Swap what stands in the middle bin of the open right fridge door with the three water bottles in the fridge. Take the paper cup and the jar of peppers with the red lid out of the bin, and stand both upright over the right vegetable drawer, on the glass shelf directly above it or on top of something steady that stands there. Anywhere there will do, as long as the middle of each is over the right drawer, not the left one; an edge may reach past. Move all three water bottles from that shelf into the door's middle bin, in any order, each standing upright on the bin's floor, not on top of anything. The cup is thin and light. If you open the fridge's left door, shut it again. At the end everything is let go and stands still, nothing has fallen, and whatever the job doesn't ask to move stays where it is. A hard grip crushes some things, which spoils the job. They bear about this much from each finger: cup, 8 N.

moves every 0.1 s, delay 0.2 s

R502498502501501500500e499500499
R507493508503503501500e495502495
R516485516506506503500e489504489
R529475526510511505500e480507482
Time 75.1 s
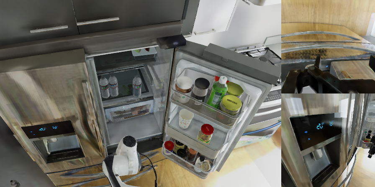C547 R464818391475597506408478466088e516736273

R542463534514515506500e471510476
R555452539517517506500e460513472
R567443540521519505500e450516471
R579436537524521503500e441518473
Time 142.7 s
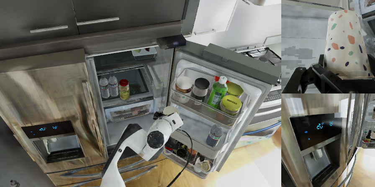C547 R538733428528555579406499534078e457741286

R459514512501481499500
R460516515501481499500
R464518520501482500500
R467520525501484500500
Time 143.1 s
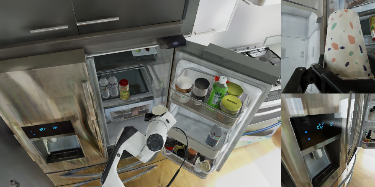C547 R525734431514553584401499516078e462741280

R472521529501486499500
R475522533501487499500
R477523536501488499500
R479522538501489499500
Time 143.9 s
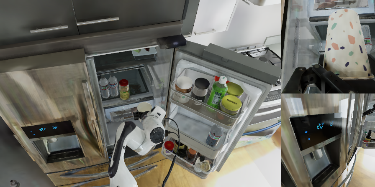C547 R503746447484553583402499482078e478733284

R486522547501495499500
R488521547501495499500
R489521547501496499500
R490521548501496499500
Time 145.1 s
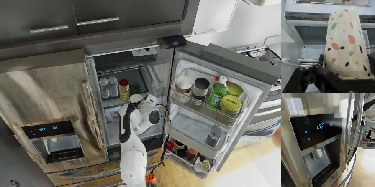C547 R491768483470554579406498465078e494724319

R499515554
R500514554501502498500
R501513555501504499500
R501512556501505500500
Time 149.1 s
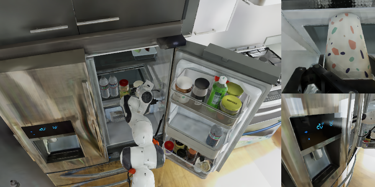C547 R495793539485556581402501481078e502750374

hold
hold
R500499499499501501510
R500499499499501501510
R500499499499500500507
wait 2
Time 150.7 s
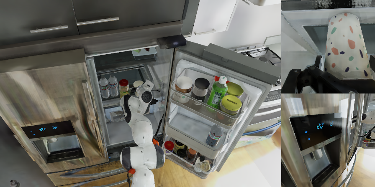C547 R495793539485557581402500482088e502750373

hold
R502497492
R503493484
R505488470
R506483460
R503479453498501500500
R499477449497500499500
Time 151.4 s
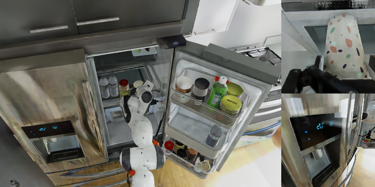C547 R495791535485557581402500482088e502746370

R490476450497498500500
R485477452497497501500
R479476458499493502500
R473475464502489503500
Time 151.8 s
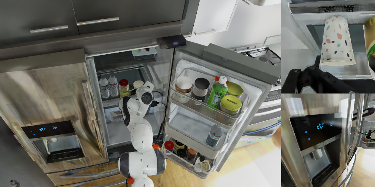C547 R495783524485559579402501481088e501738359

R467474473507485503500
R465473480510482503500
R463475490513481504468
R462476498515481504468
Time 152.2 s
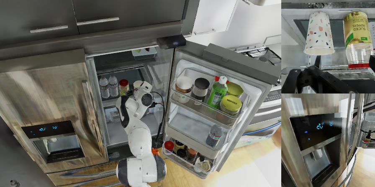C547 R486774514475556579404497471088e501732350

R462478508517483505472
R462478517518485506483
R462478526519487508493
R466481533518489509500
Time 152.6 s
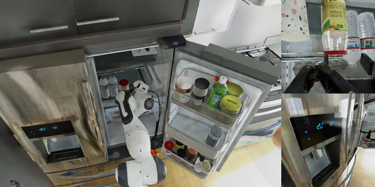C547 R473768511458544579411497454059e500731347

R478486533514492508500
R485489534513494507500
R490490532512496507500
R491489530511497507500
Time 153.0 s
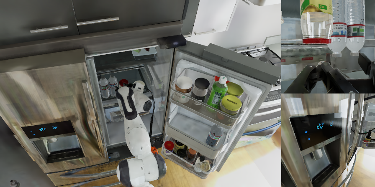C547 R462764515446530579417499444056e501733352

R492490528510498507500
R495491525509498506500
R497492523508499505500
R499493521507499505500
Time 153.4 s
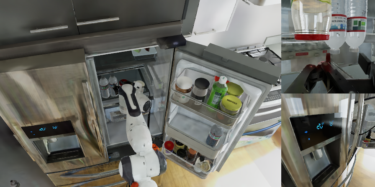C547 R457762519442521578420499440056e503736357

R500494520507500505500
R500494519507500505500
R500495519506500505500
R502495517505500504500
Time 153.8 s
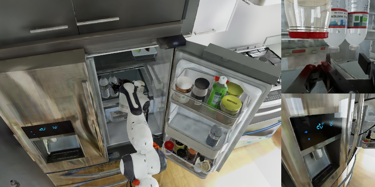C547 R454761522440516578421500439056e503738360

R504496516504501503500
R506496514504501503500
R506497513503501503500
R506497512503501503500
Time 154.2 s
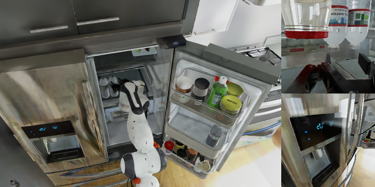C547 R453761524439514578422500438056e504740362

R506498511503501503500
R506499510503501502500
R505500507
R503499504
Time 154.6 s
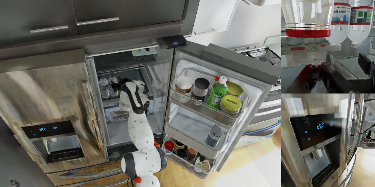C547 R453760525438511578421500438056e504741363

hold
R498499499
R498499498
R499501498
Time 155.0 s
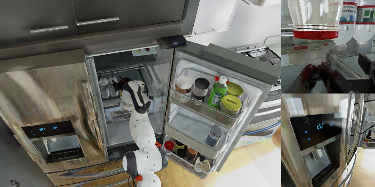C547 R455760527439509578421500438056e506742365

R500501498
R501501499
R501501499
R501501499
R501501499
R501501499
R500501498
R500501498
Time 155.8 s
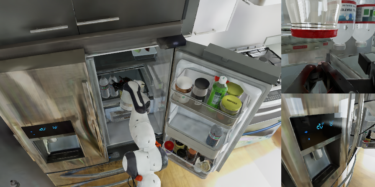C547 R454760527439509578421500438056e505742365

R500501498
R499501498
R494502505
R490503513
R486503519
R486502524
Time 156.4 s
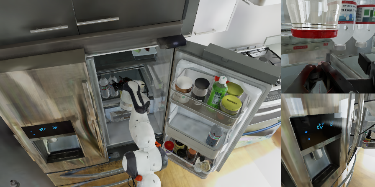C547 R454760527439510579421500439056e505742366

R488503527
R491503527
R495503523
R497502521500501503500
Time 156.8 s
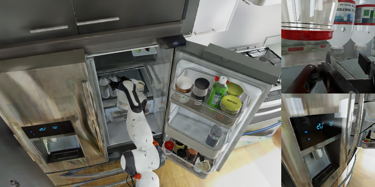C547 R449760530439511578421502438056e503745368

R497501520
R496501519
R495501519
R495502519
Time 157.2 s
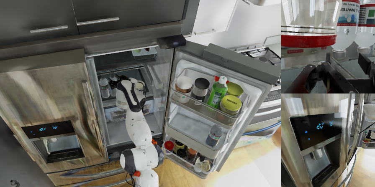C547 R448761533439511579421502439056e502748371

R497502517
R499502514
R501502512
R502501511
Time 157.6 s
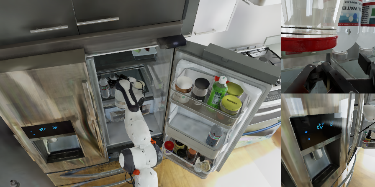C547 R446761535439510579421502439056e500750374

R502501510
R501502510
R501502508
R500502506
